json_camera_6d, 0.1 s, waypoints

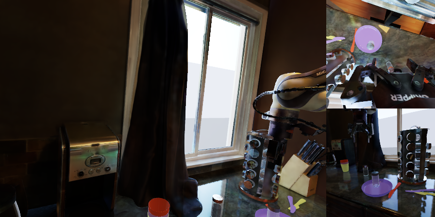R 415 220 641, -15 99 5, -73 -8 -68, 88. Camera 525, 8 -99 -10
{"arm": {"position": [0.415, 0.220, 0.641], "rotation": [0.665, 0.138, -0.734, -0.732, -0.076, -0.677], "gripper": 0.088}}

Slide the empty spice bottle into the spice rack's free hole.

{"arm": {"position": [0.449, 0.262, 0.677], "rotation": [0.705, 0.138, -0.695, -0.699, -0.025, -0.715], "gripper": 0.088}}
